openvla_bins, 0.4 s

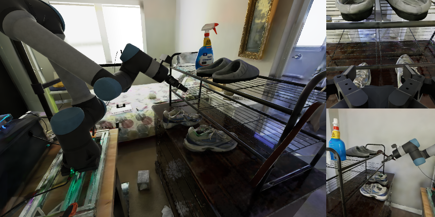R 91 -104 638, 80 40 44, 27 41 -87, 85. Camera 474, -3 -90 -44

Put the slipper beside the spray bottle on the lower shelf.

151 80 145 130 134 121 255
